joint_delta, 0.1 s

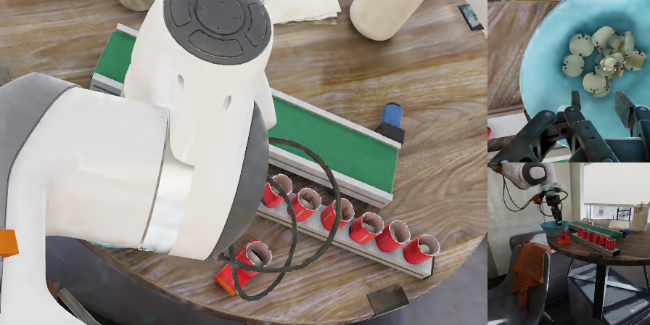R joints 7 4 -20 -113 0 128 22, 601 -142 62, 15 -5 -99, 56 83 4, 42. Camera 298 0 711, 40 -34 -85, -14 -94 31

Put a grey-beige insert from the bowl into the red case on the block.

R500504500496503508494491
